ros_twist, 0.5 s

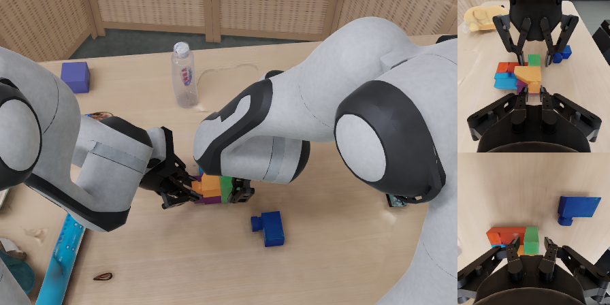R 421 -43 53, 1 26 -97, -100 0 -1, 56. L 423 40 49, 0 -64 -76, -100 1 -1, 23. Camera -152 37 1078, 53 -7 -84, -13 -99 0

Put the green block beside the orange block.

right_twist: {linear: {x: 0.004, y: 0.001, z: -0.002}, angular: {x: 0.00, y: 0.01, z: 0.00}}
right_gripper: {position: 0.016}
left_twist: {linear: {x: 0.000, y: 0.000, z: 0.000}, angular: {x: 0.00, y: 0.00, z: 0.00}}
left_gripper: {position: 0.000}
